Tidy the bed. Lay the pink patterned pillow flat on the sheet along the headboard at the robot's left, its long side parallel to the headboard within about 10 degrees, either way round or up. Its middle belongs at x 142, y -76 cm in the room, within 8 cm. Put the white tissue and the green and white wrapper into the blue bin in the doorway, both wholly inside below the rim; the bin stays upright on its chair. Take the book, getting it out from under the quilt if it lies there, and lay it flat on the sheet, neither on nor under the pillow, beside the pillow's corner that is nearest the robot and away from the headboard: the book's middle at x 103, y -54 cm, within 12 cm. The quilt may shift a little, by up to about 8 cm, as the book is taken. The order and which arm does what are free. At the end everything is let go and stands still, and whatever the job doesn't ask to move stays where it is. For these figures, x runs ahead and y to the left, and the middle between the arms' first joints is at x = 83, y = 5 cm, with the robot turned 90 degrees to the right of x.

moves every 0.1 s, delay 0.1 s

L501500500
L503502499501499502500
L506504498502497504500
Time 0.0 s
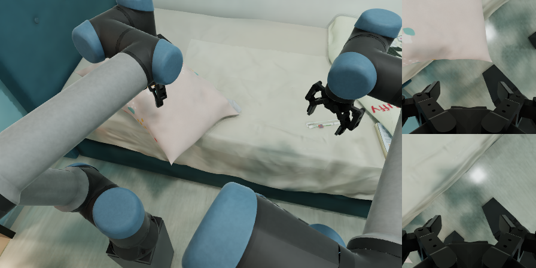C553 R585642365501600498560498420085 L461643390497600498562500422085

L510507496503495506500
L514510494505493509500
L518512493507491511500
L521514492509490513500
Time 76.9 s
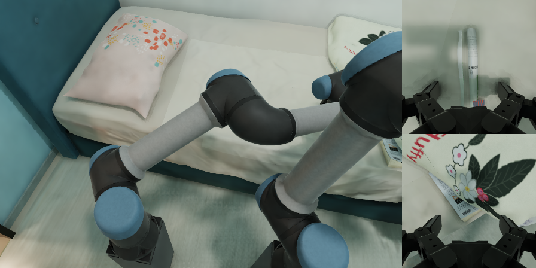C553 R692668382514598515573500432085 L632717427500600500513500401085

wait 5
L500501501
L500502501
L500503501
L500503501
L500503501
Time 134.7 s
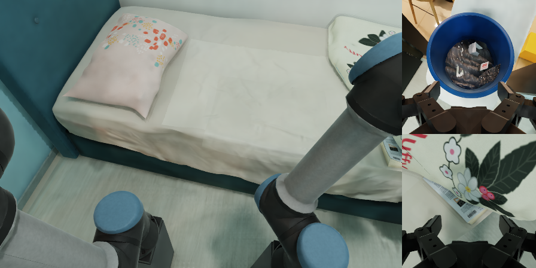C553 R692678385510599511558504419085 L275609272459591491479501598085

R492571523494539510500
R491569521494537508500
R490563519494534507500
R491554516495529506500
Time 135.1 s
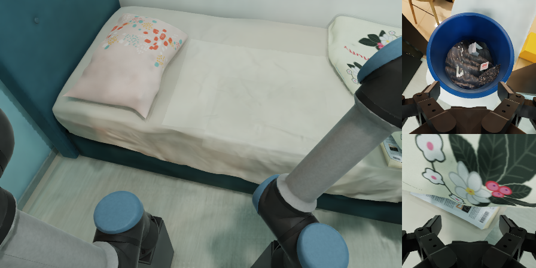C553 R690695390504600505530503405085 L275609272459591491479501598085

R493541512496521504500
R495527508497514502500
R497516505498508501500
R499508503499504500500
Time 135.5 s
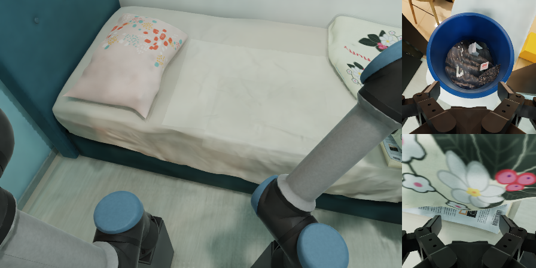C553 R688706393500600501510501401085 L275609272459591491479501598085

R500504502
R500502501
hold
hold
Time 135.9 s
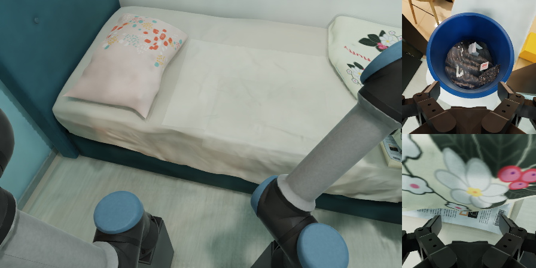C553 R688707394500600500507500400085 L275609272459591491479501598085

hold
R500500501500500501460
R500500500500500501460
R500501500500500501460
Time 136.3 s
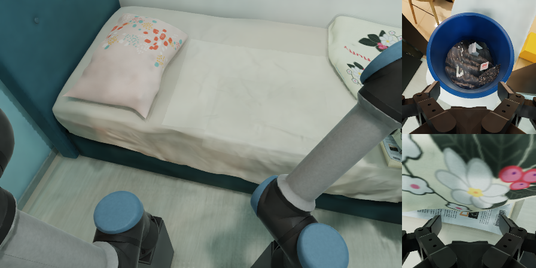C553 R688707394500600500507500400085 L275609272459591491479501598085

R500502500
R500503500500500500460
R500503500500500500460
R500503500500500500460
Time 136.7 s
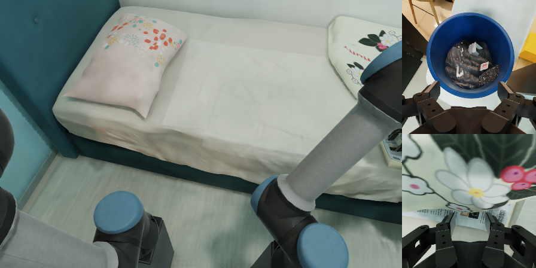C553 R688708394500600500507500400045 L275609272459591491479501598085

R500504499500500500460
R500503499500500500465
R500504499500500500479
R499504499500500500493
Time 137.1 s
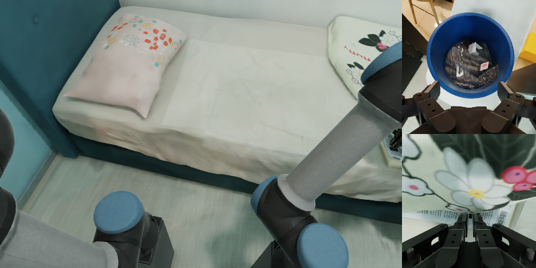C553 R688708394500600500507500400006 L275609272459591491479501598085

R499505499500500500495
R499505499
R499505499
R499505499
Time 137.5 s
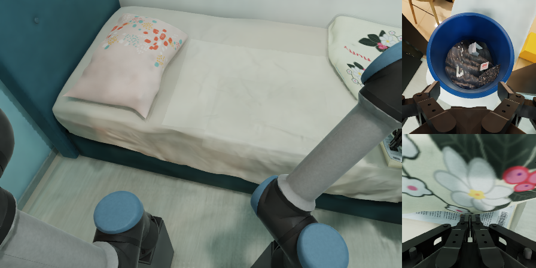C553 R688709394500600500507500400001 L275609272459591491479501598085

R499504499
R499504499
R499505499
R498505499
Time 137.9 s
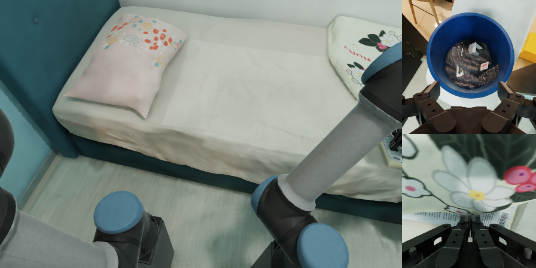C553 R688710394500600500507500400001 L275609272459591491479501598085

R498505499
R498505499
R498505499
R499505499
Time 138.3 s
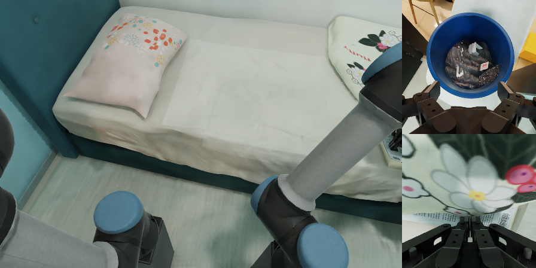C553 R688711394500600500507500400001 L275609272459591491479501598085

R499505499
R499505499
R498505499
R498505499
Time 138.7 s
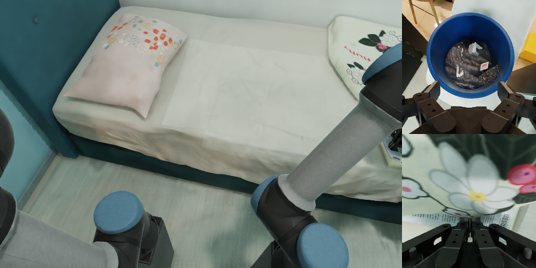C553 R688712394500600500507500400001 L275609272459591491479501598085

R498505499
R500500500
hold
hold
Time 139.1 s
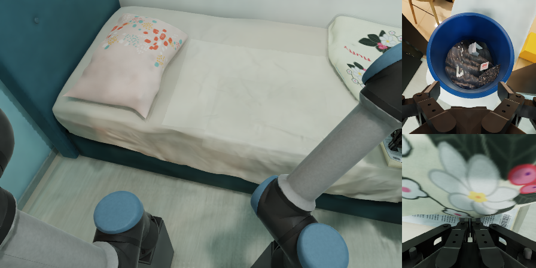C553 R688712394500600500507500400001 L275609272459591491479501598085

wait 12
R500505500
R500505500
R494506501
R488505503
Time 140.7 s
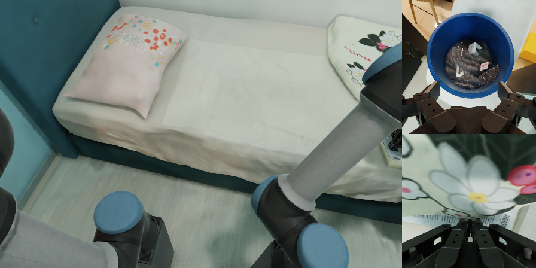C553 R688712394500600500507500400001 L275609272459591491479501598085

R482505504
R480505505
R476505506
R474505506
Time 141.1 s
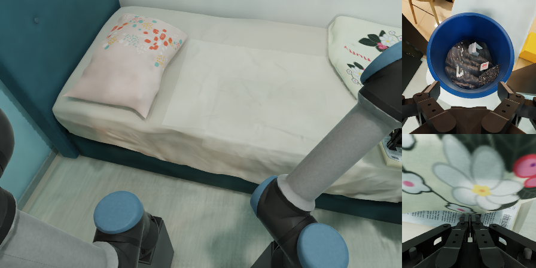C553 R686712395501600500507500400001 L275609272459591491479501598085

R472505506
R470505506
R469505506
R469505506
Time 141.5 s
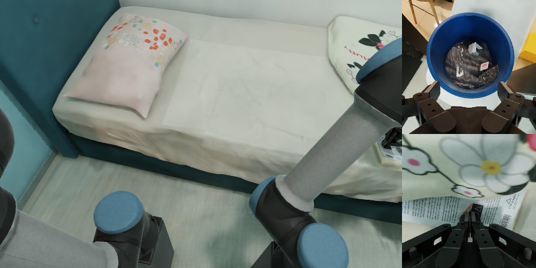C553 R681712397501600501507500400001 L275609272459591491479501598085

R469505506
R470505506
R470505506
R469505506
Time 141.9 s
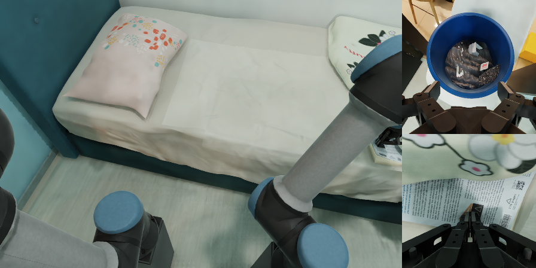C553 R676712398501600501507500400001 L275609272459591491479501598085

R469505506
R469505506
R469505506
R468505506
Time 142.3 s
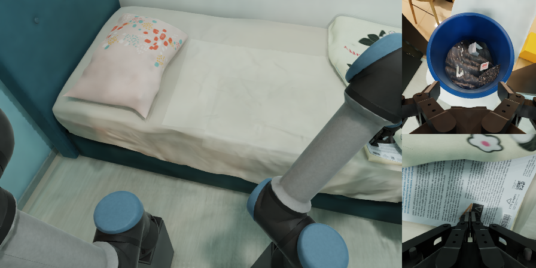C553 R671712400501600501507500400001 L275609272459591491479501598085

R464506507
R464506507
R466505506
R468505506
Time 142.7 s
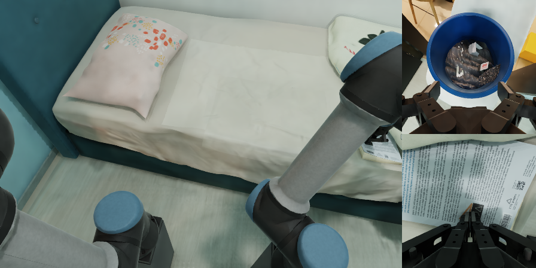C553 R665712401502600501507501400001 L275609272459591491479501598085

R468505505
R469505505
R471505505
R472505504
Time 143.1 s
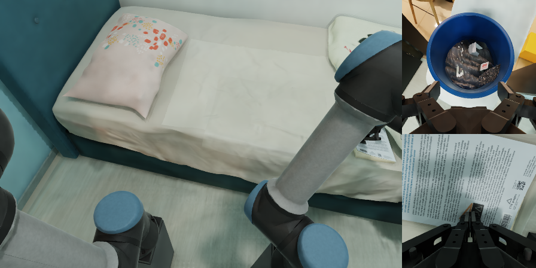C553 R659712403501600501507501400001 L275609272459591491479501598085

R474505504
R476505503
R477505503
R479505502
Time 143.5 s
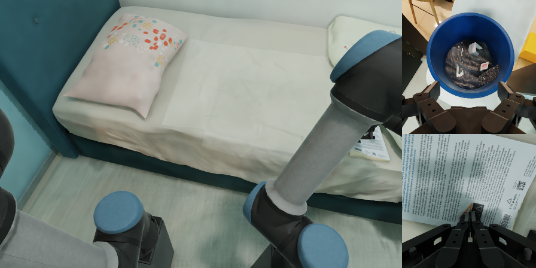C553 R654712404501600501507501400001 L275609272459591491479501598085

R481505501
R482505501
R483505501
R484504501
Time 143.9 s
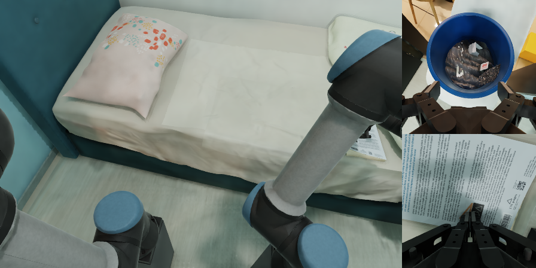C553 R651712405501600501507501400001 L275609272459591491479501598085

R485504500
R485504500
R486504500
R487504500
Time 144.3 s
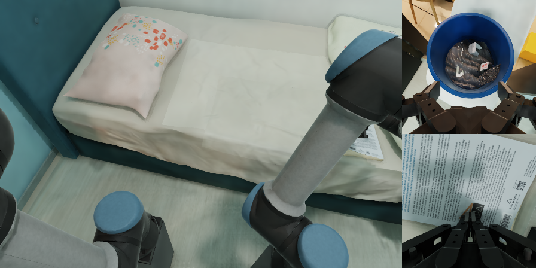C553 R649712406501600501507501400001 L275610272459591491479501598085

R488504500
R489504500
R489504499
R489504499
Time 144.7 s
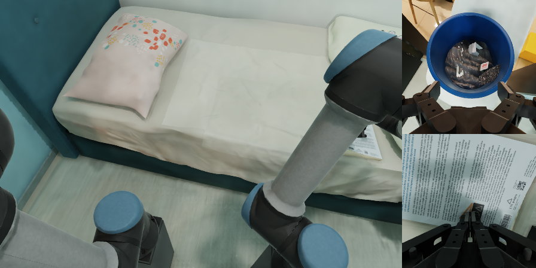C553 R647712406501600501507500400001 L275610272459591491479501598085

R489504499
R490504499
R490504500
R490504500
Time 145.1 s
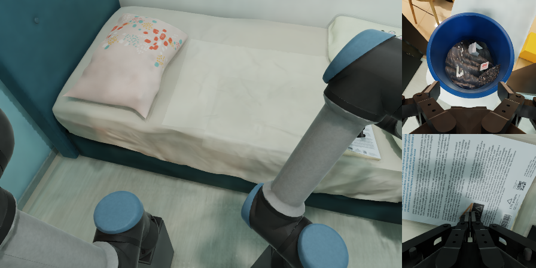C553 R646712406501600501507501400001 L275610272459591491479501598085

R490504500
R489504500
R489504499
R490504499
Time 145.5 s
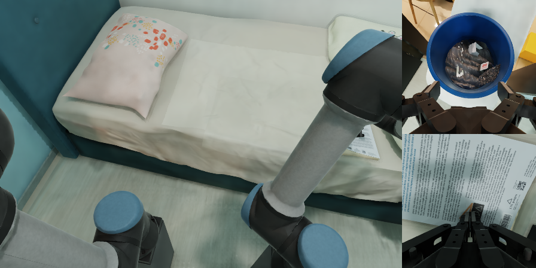C553 R645712407501600501507501400001 L275610272459591491479501598085

R491504499
R492504498
R493504498
R494504498
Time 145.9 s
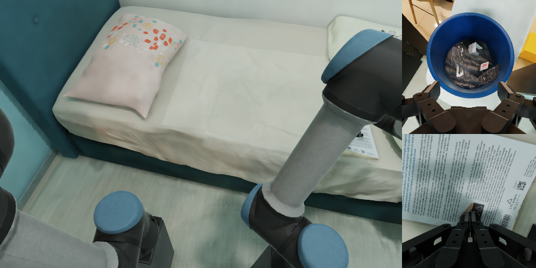C553 R645712407501600501507500400001 L275610272459591491479501598085

R500500500500500500499
hold
R500499500
R500498500
R500497499
R500497499
R500496499
R500496500
R500496500
R501496500
R501496500
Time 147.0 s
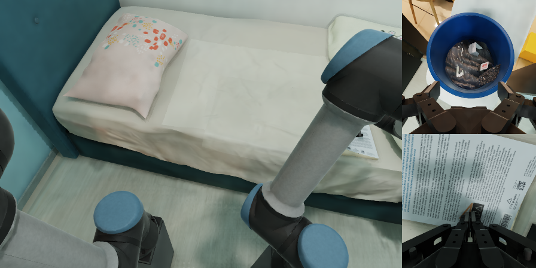C553 R644711407501600500507500400001 L275610272459591491479501598085

R501497500
R501497501
R501497501
R501498501
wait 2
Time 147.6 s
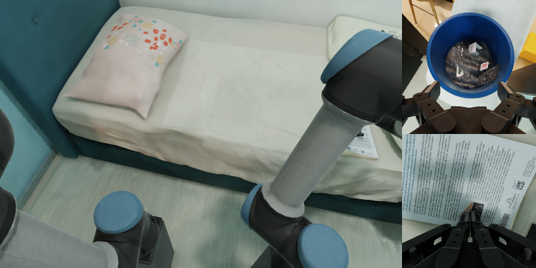C553 R644711407501600500507500400001 L275610272459591491479501598085

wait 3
R503499500
R505497500
R499498502
R493500503
R486501504
R481502505
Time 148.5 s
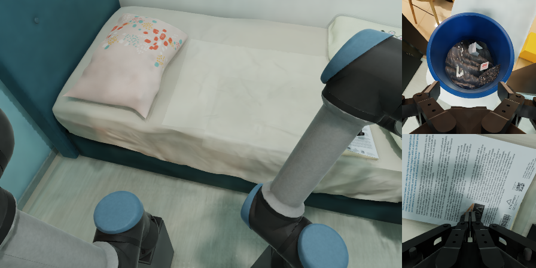C553 R645710407501600501507501400001 L275610272459591491479501598085

R477503505
R475504505
R474504505
R474504505
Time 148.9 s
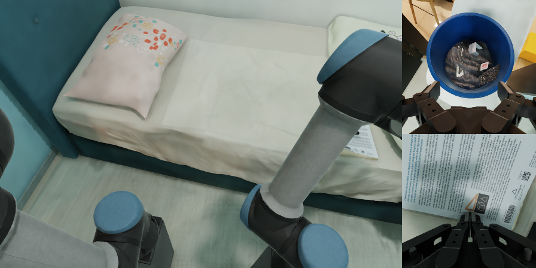C553 R640710409501600501507501400001 L275610272459591491479501598085

R474504506
R474504506
R474504506
R474504505
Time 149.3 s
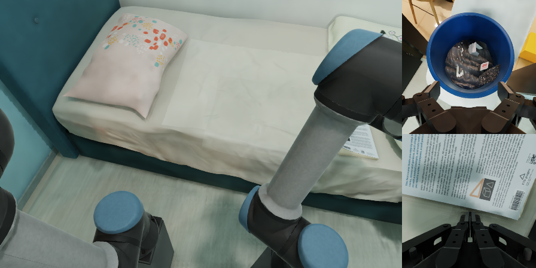C553 R634711410501600501507501400001 L275610272459591491479501598085

R474504505
R474504505
R473505505
R474505505
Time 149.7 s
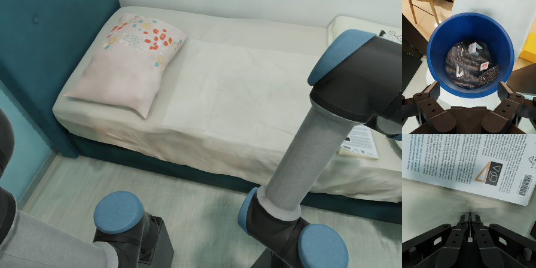C553 R628712412501600501507501400001 L275610272459591491479501598085

R479505503
R479504503
R479504503
R477504504
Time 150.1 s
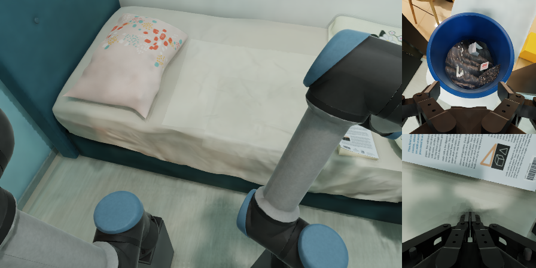C553 R623713413501600501507501400001 L275610272459591491479501598085

R476504504
R475504505
R474505505500501500499
R474505505
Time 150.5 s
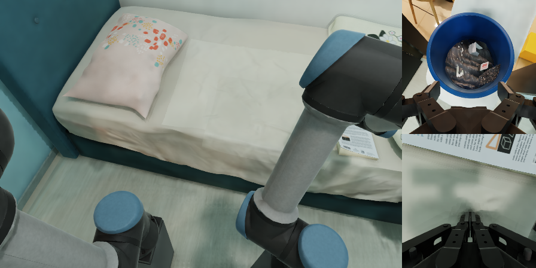C553 R618713414501600501507501400001 L275610272459591491479501598085

R474505505
R479505503
R479505503
R479506503
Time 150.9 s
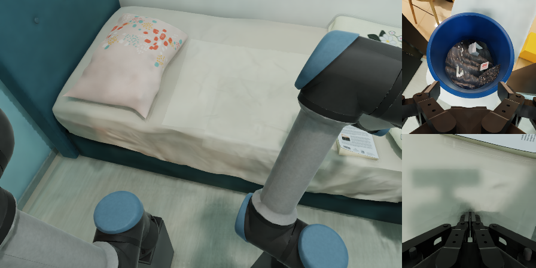C553 R613714416501600501506501400001 L275610272459591491479501598085

R477506503
R476506504
R474507504
R474507504
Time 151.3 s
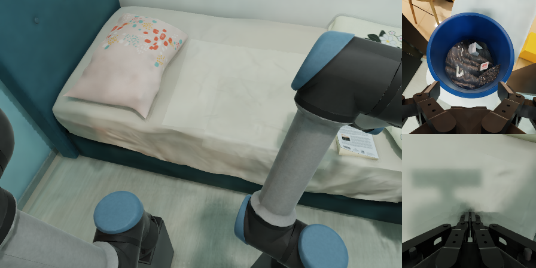C553 R608714417501600501506501400001 L275610272459591491479501598085

R474507504
R474507503
R479507502
R479507502
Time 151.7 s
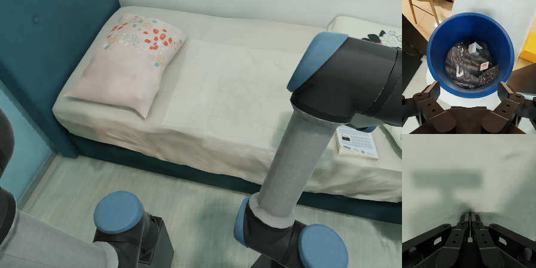C553 R602715418501600501506501400001 L275610272459591491479501598085

R479507502
R476507503
R472508504
R466509505
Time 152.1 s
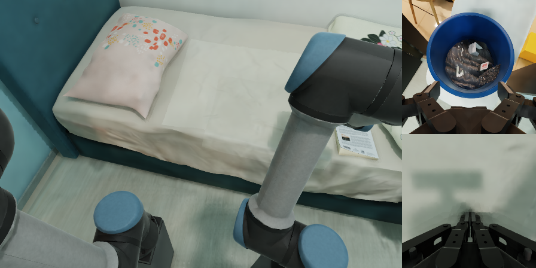C553 R600715419502600502506501400001 L275610272459591491479501598085

R500500500500500500499
R500500500
R505499498
R506499498
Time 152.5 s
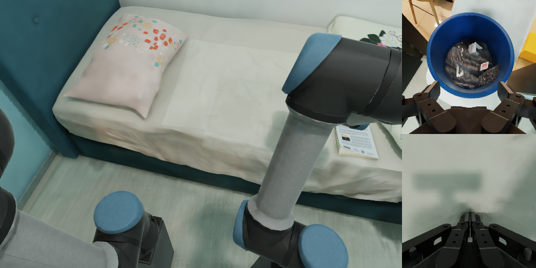C553 R597715420502600502506502400001 L275610272459591491479501598085

R504500498
R502500499
hold
hold
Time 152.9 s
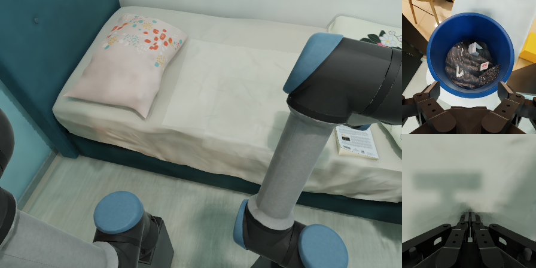C553 R598715419502600502506502400001 L275610272459591491479501598085

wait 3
R503490499500500500540
R507480498500500500540
R520467494500496500540
R532457491500491500540
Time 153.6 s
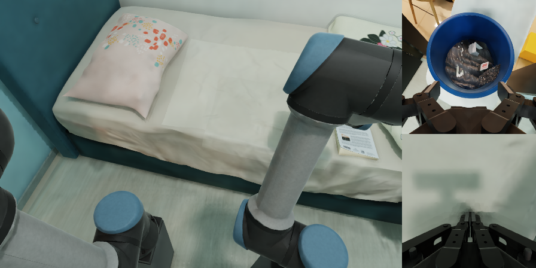C553 R599713419502600501506501400007 L275610272459591491479501598085

R535461490500489500540
R533467490500489500540
R529476491500490500540
R525481492500491500540
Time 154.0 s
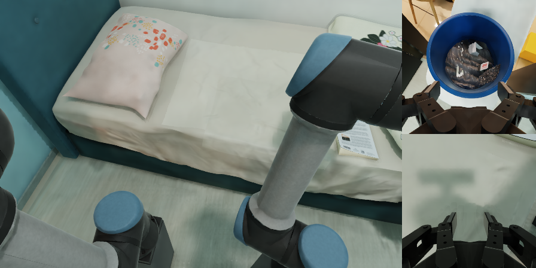C553 R606704417501600501514501401046 L275610272459591491479501598085

R523485492500491500534
R522486493500491500520
R521487493500491500506
R516490495500493500500
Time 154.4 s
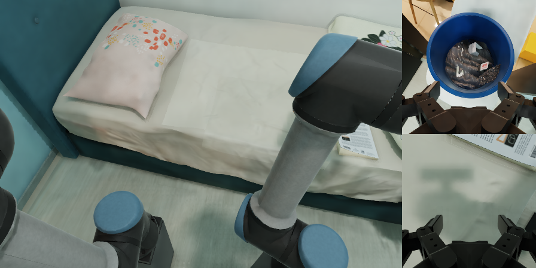C553 R612700415501600501521501402083 L275610272459591491479501598085

R516490495500494500500
R516490495499494500500
R518489494499493500500
R520489494499492500500
